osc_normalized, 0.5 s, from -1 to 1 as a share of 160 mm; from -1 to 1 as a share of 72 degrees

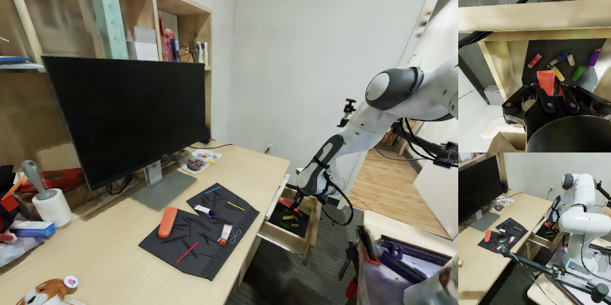R 386 -431 -143, 22 -5 -98, -6 100 -6, 41. Camera 277 390 526, 49 -75 -45, -82 -57 6

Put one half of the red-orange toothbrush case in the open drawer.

[0.250, -0.006, -0.137, 0.003, -0.108, 0.005, 0.97]
